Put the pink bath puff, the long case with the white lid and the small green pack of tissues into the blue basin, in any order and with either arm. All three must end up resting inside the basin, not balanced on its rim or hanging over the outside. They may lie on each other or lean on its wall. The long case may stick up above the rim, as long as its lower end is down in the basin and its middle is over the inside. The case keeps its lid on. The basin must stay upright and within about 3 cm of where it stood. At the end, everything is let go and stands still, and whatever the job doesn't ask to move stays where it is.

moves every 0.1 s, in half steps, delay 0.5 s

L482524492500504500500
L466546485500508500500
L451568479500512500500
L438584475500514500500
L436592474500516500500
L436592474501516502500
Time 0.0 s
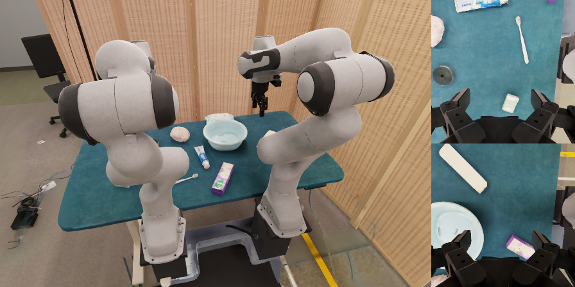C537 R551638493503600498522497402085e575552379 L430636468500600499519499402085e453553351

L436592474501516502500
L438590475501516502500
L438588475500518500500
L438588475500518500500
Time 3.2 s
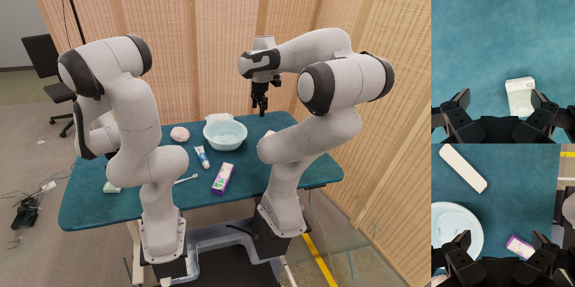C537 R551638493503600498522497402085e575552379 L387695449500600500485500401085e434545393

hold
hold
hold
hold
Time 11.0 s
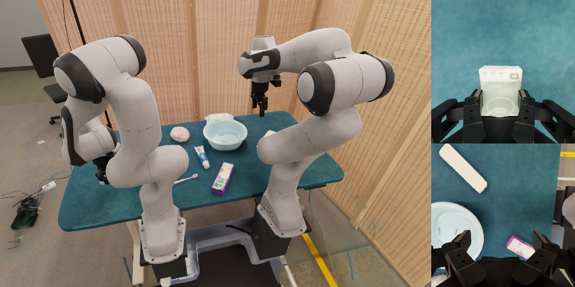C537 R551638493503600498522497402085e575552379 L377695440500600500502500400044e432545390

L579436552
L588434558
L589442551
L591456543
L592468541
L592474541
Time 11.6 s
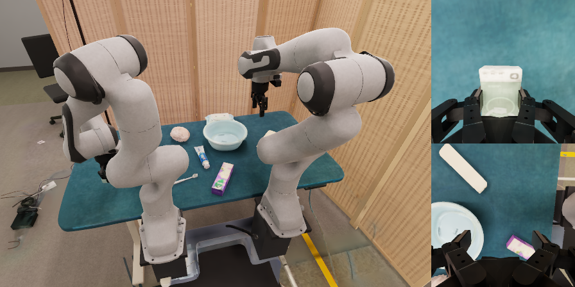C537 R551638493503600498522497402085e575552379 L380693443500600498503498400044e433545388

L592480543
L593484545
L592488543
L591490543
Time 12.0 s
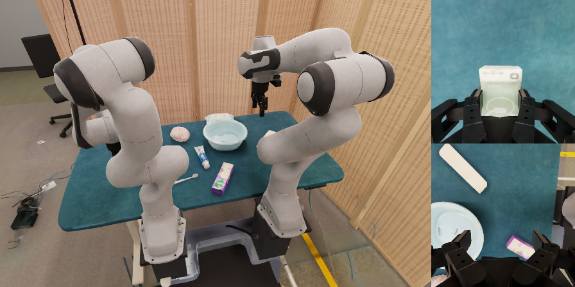C537 R551638493503600498522497402085e575552379 L392686452499600499502499400044e438545380

L588492542
L586494543
L584496548
L581498552
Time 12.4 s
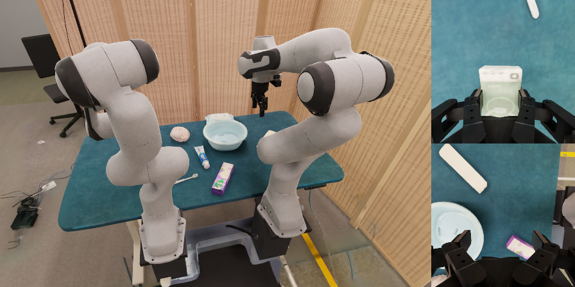C537 R551638493503600498522497402085e575552379 L405683460499600500502500400044e440545379

L580500554
L578502555
L579502557
L577502558
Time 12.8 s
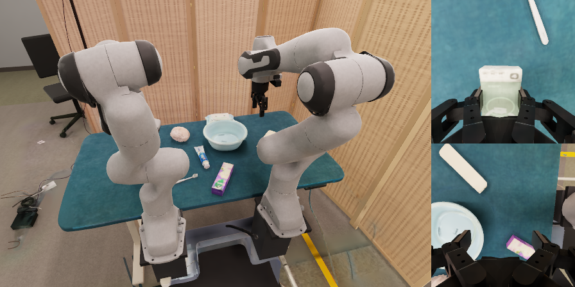C537 R551638493503600498522497402085e575552379 L420683468500600501502501400044e441544381

L577502558
L577504558
L577504558
L579504559
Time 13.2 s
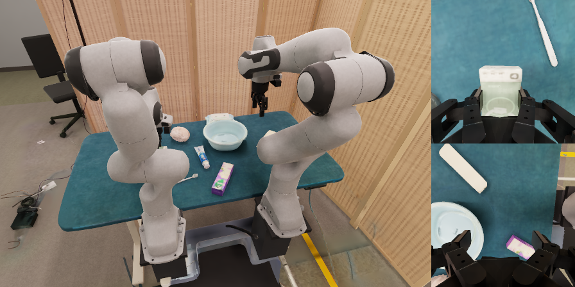C537 R551638493503600498522497402085e575552379 L431682475500600501502501400044e442544386

L579504559
L579502559
L579502559
L578502559
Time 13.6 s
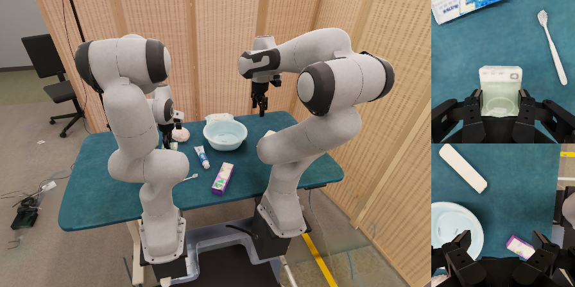C537 R551638493503600498522497402085e575552379 L443682483499600501502501400044e444544393

L578502559
L578502559
L580502561
L580502561
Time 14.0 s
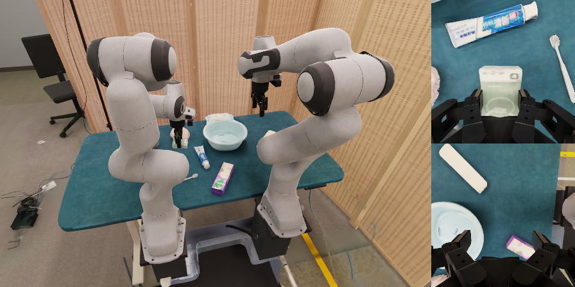C537 R551638493503600498522497402085e575552379 L457682492499600501502501400044e447545401

L580500561
L578500561
L576500562
L577500564
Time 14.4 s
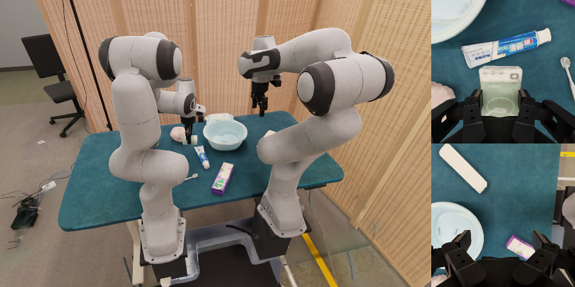C537 R551638493503600498522497402085e575552379 L469682500499600501502501400044e451547409

L575500565
L575500565
L574502565
L574502567
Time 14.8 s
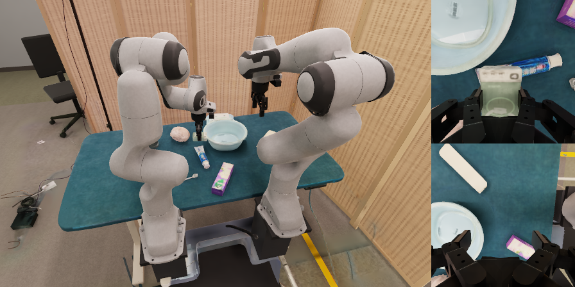C537 R551638493503600498522497402085e575552379 L480683507500600501502501400044e454550416

L574504567
L574510567
L575514569
L572518568
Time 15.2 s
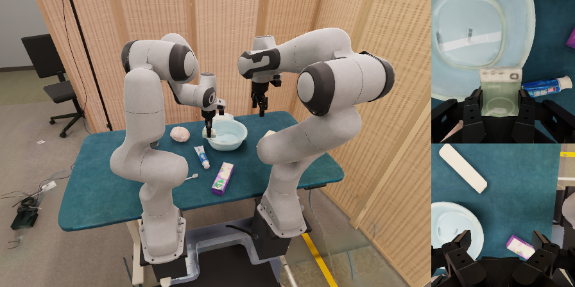C537 R551638493503600498522497402085e575552379 L493683515501600501502501400044e458554423

L565536565
L559550561
L550558555
L530558544
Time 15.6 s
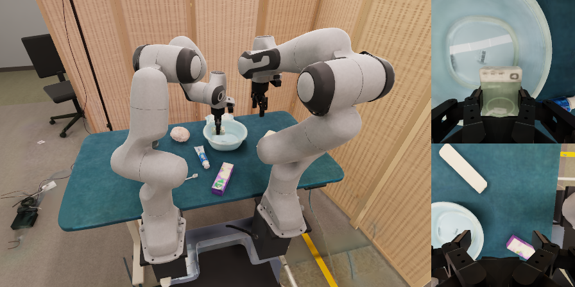C537 R551638493503600498522497402085e575552379 L506685523501600500502500400044e463560432

L516552535
L502546527
L497538525
L497530525
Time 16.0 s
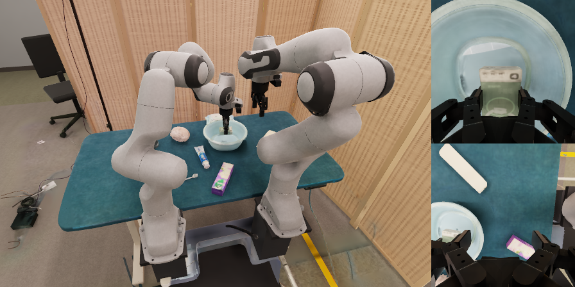C537 R551638493503600498522497402085e575552379 L516690529501600500502500400044e468566439

L497516525
L497512525
L496508523
L496508523
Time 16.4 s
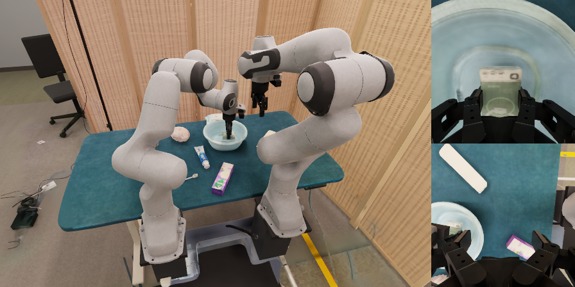C537 R551638493503600498522497402085e575552379 L519700531500600497502497400044e471573445

L494508524
L494508524
L494510524
L494506524
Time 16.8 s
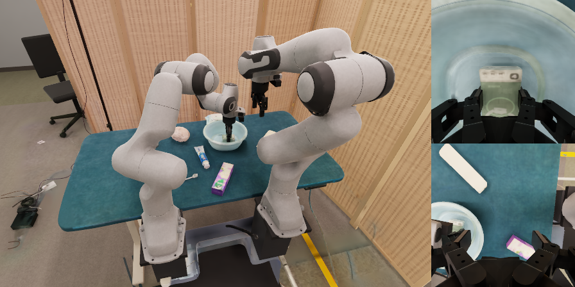C537 R551638493503600498522497402085e575552379 L519705531499600497502497400044e472576447

L494504524
L494498524506500500528
L494496524506500500528
L494496522506500500528
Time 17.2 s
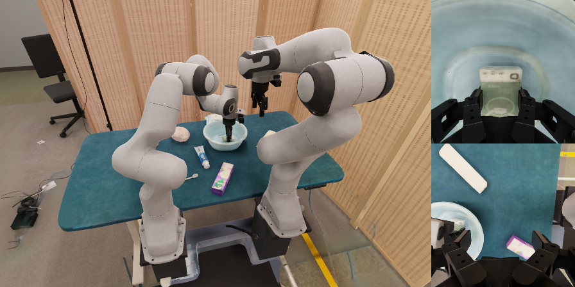C537 R551638493503600498522497402085e575552379 L519707531500600497502497400044e472578448

L494496522506500500522
L494494522506500500514
L495494519504500500506
L496494512
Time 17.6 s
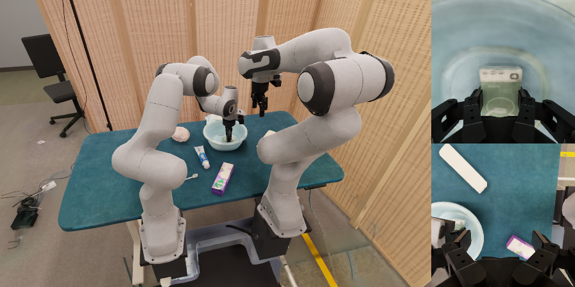C537 R551638493503600498522497402085e575552379 L519708531500600497502497400047e472578448

L499496507
hold
hold
hold
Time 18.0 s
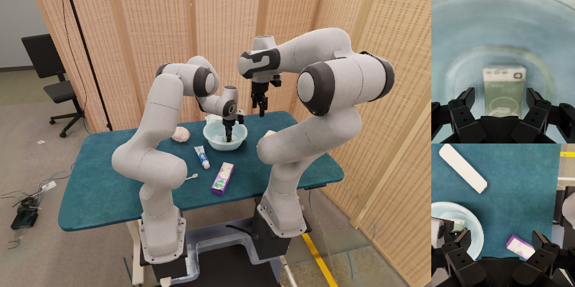C537 R551638493503600498522497402085e575552379 L519708533499600499502499400072e472579448

hold
hold
hold
hold
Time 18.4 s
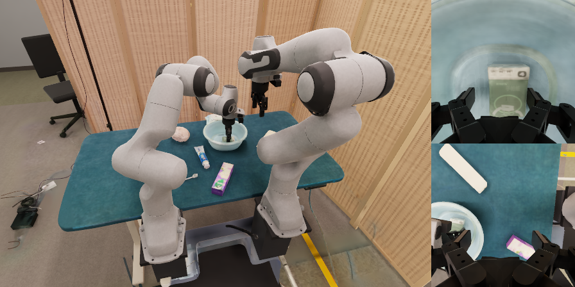C537 R551638493503600498522497402085e575551379 L519708534499600499503499400072e472578448

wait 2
R510524515500490500500 L499470498
R522546532501480502500 L499440498
R532568548501472502500 L499412496
R540584557500466500500 L482396492497500499462
R542592561498464501500 L466390485496500500462
R540592562498464501500 L454394482494500500465
R538590562498464501500 L433412477494502500473
R538588562500464500500 L420430472494504500482
R536588563500462500500 L410444469493504499491
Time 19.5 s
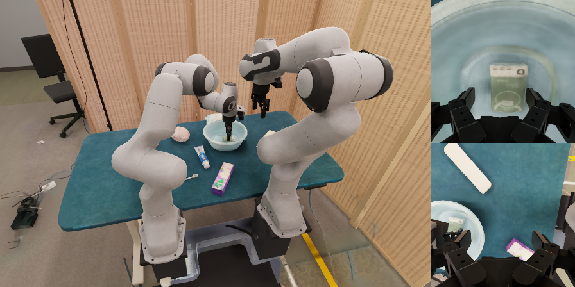C537 R554644497502600499531498405085e575550384 L519701537500600502503502400070e471576447

R536586563500462500500 L403460468491504499500
R537586565500462500500 L401468468491504499500
R536584568499462498500 L403474468492504497500
R536586569499462498500 L403480468492504497500
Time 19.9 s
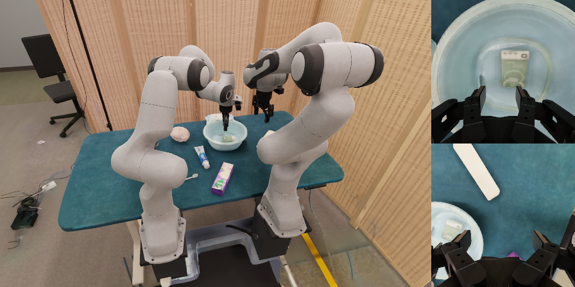C537 R560656505501600499547498412085e574546396 L512687540499600503504503400035e466570443

R535586572499462498500 L402484470492504497500
R535588572500462500500 L403488472495504498500
R533588573500464500500 L403490474495504498500
R533590573501464502500 L404492476497504497500
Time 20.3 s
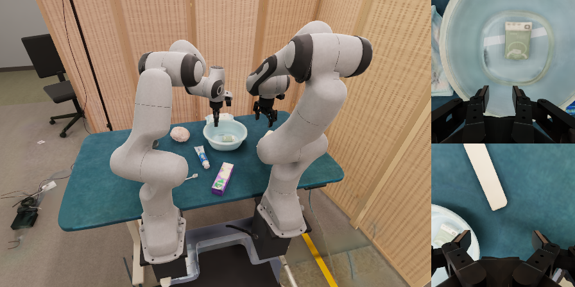C537 R564666511500600499559499420085e573545408 L499683540499600502504502400034e461566440

R533590573501464502500 L407492477496504495500
R535586570500472500500 L408494481498504494500
R536584568500482500500 L409496482498504494500
R536578563499488498500 L412498484500504496500
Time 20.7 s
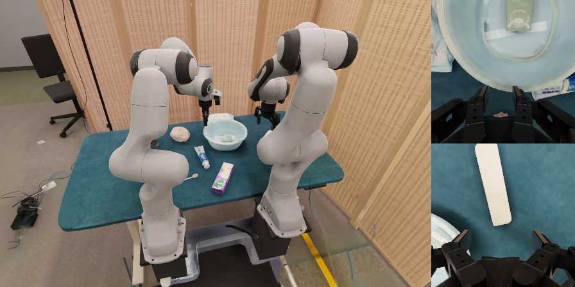C537 R570678519501600500574499433085e571545425 L482683541498600501504501400034e456563439

R528560549502492499500 L439496483
R519540536 L450498481500504496500
R508524525 L460498481500504496500
R501512519 L461498483500504496500
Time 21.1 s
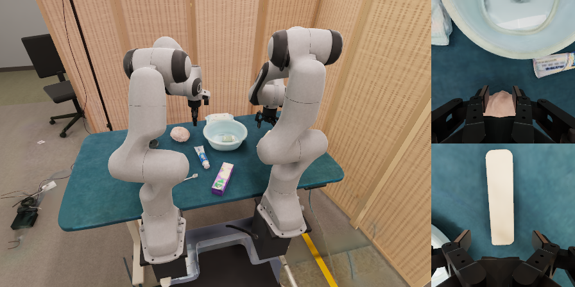C537 R574688526499600500582500443085e568548438 L469683541498600499504499400034e452562438

R500508515 L463498483500504496500
R500506511 L467500483500502494500
R500508506 L474500484500502494500
R501506504 L479500485500502496500
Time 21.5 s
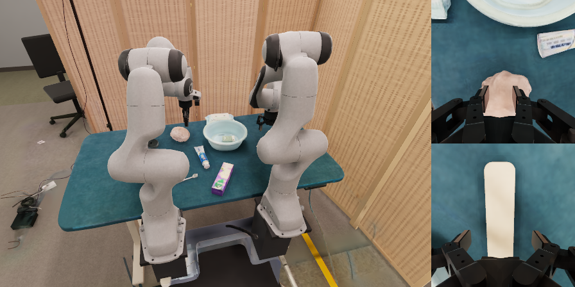C537 R578695531500600499584499446085e567552448 L457684541498600499504499400034e449562439

R501504502 L484500487500504496500
L490500487500504496500
L490500487500504496500
L488502487500504496500
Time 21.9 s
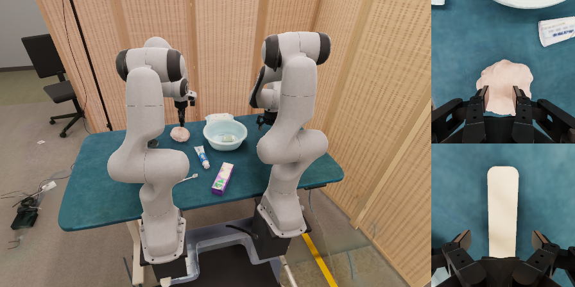C537 R578696533500600500585500447085e566553450 L450685541498600499504499400034e447562439

L488502487
L493502488
L497502488
L502502488
